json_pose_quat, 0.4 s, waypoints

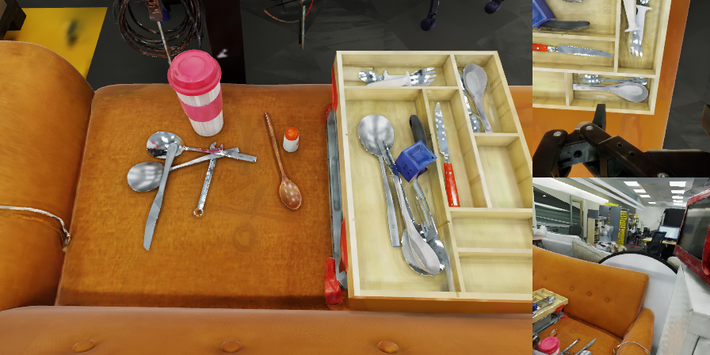R 381 366 356, -3 9 -100, -99 14 4, 87. Camera 776 -18 634, -45 7 -89, 17 99 0
{"arm": {"position": [0.381, 0.366, 0.356], "rotation": [0.019, -0.654, 0.755, 0.044], "gripper": 0.087}}

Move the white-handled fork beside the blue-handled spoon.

{"arm": {"position": [0.372, 0.360, 0.363], "rotation": [0.008, -0.650, 0.758, 0.049]}}
